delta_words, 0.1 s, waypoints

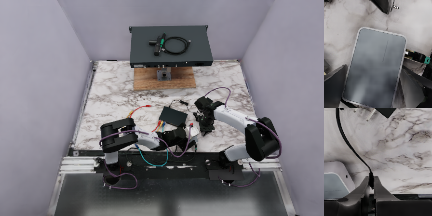R 242 897 338, 1 100 5, 100 -1 4, 7. L 148 907 307, 76 54 37, 43 2 -90, 79. Camera 933, 0 87 49, 100 0 0

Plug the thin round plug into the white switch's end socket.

R right 6 up 12 away 4 tipaway 1 cw 16 close 7 L right 2 away 6 tipnear 1 ccw 3 tipright 1 close 20
